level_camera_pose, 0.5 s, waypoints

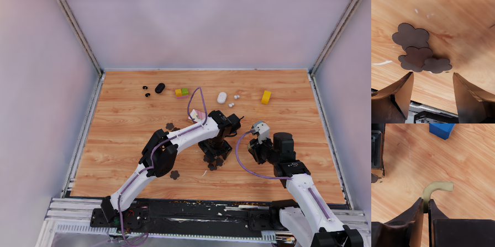R 217 876 393, -43 59 69, 84 -1 54, 9. L 87 947 380, -5 100 -5, 84 7 54, 52. Camera 973, -5 86 51, 100 5 0
R554719348457559569584499554009 L522737345495600495584507554052

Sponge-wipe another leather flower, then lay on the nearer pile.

R554719348457559569584499554000 L522740345496600495584506554052
